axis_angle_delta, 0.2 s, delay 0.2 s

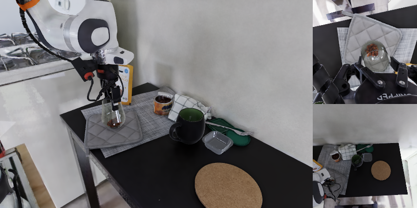R 405 173 112, 0 0 -100, 18 98 0, 74. Camera 105 -422 517, 56 64 -53, 76 -65 1

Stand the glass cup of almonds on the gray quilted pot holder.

position: 0.0 0.0 0.2; rotation: 0.40 -0.91 -0.12 0.2; gripper: 8.4
